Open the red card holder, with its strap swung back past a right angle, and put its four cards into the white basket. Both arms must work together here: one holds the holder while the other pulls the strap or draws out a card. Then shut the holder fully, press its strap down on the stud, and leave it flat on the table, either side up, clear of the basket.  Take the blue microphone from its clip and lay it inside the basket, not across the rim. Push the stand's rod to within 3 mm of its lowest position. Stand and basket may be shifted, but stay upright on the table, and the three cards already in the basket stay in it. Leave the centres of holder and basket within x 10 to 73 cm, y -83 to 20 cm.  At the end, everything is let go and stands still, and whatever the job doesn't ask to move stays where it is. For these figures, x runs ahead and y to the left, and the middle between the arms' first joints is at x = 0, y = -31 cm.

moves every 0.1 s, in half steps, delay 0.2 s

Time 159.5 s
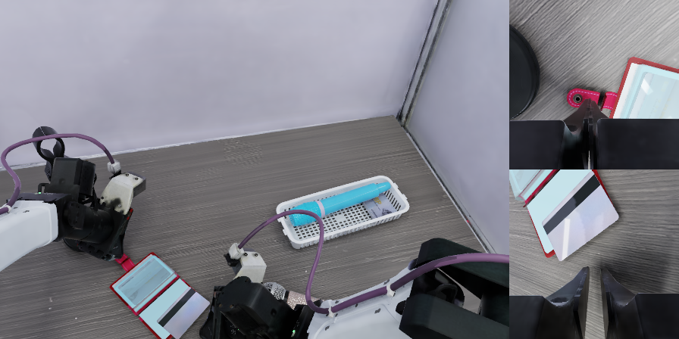C547 R476683324440562551579554528010 L433679361525585545589497455000

R476450505470530573500 L484534488495492503500
R478458508470530573500 L484542478489492504500
R475456511480522559500 L484542478489492504500
R475452513489514545500 L484540478489492504500
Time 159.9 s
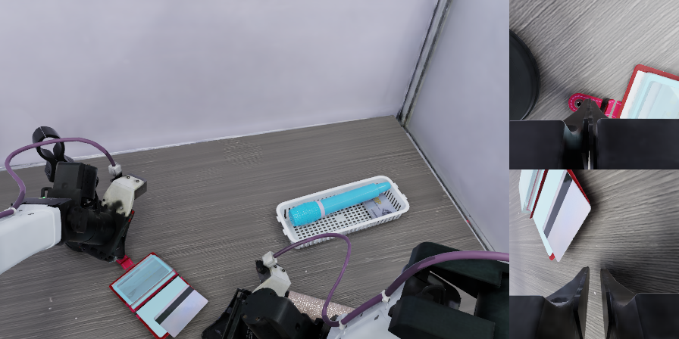C547 R477683323435554553566575504010 L433681362525585546590498456000

R475452511496506530500 L484540478489492504500
R475452511501502523500 L484540478489492504500
R477456512504500519500 L484540478489492504500
R480458510505500517500 L484540478489492504500
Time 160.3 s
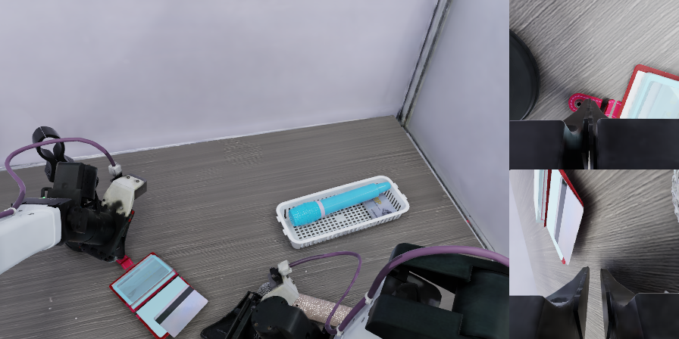C547 R477682323432549554555583493010 L433681362525585546590498456000

R481462510505500515500 L484540480489492504500
R484470509504500511500 L484540480489492504500
R488476508502500509500 L484540478489492504500
R491482506503500505500 L484542478489492504500
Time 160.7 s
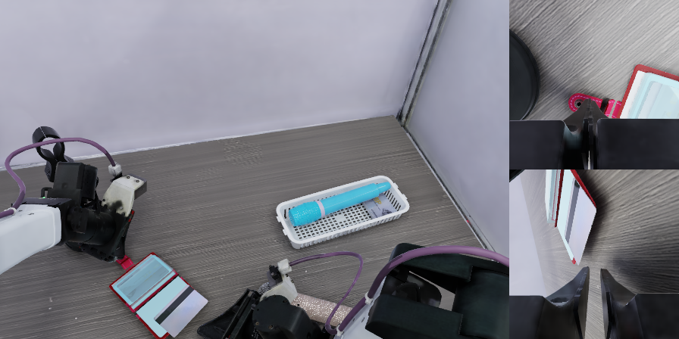C547 R476680323430546555550586493010 L433681362525585546590498456000

R491484506 L484542478489492504500
R493486505 L484540480489492504500
R493486505 L484540478489492504500
R495490503 L484542478489492504500
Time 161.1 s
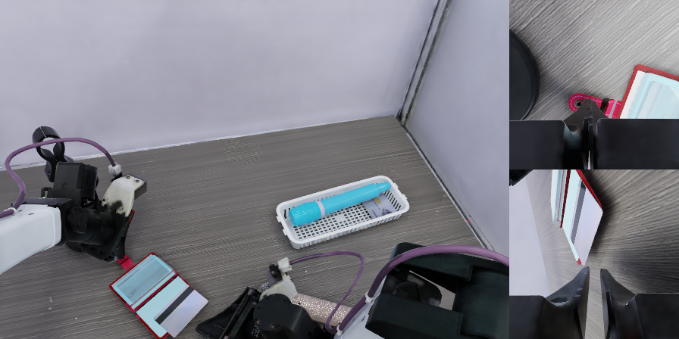C547 R475679324429544555549587493010 L433681362525585546590498456000

R498496502 L484540480489492504500
L484540478489492504500
R502506498 L484540478489492504500
R502506498 L484540478489492504500
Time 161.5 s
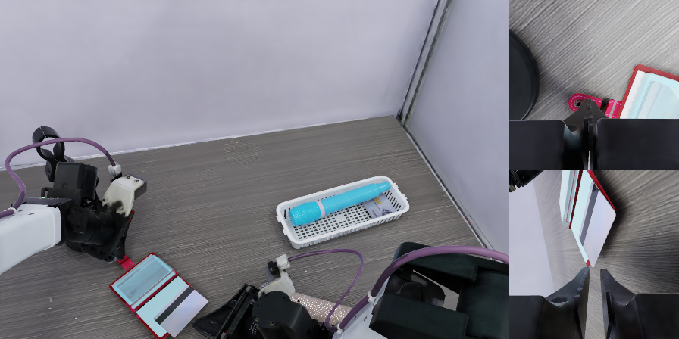C547 R474677324428542555547588494010 L433681362525585546590498456000

R502506498 L484540478489492504500
R502506498 L484540478489492504500
R502506498 L484540480489492504500
R502506498 L484540478489492504500
R502504498 L484540478489492504500
R502504498 L484542478489492504500
R502504500 L484542478489492504500
L484540478489492504500
L484540478489492504500
